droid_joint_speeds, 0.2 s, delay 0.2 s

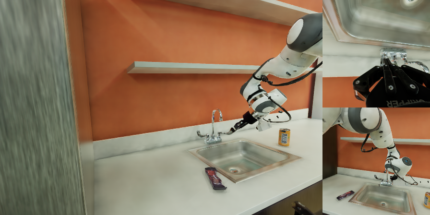R joints -47 42 20 -97 60 156 -105, 696 -335 95, 68 20 -71, -27 96 1, 0. Camera -54 463 398, 92 -36 -14, -37 -93 -3

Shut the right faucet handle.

[0.09, 0.11, -0.07, 0.19, -0.07, 0.00, 0.16, 1.00]
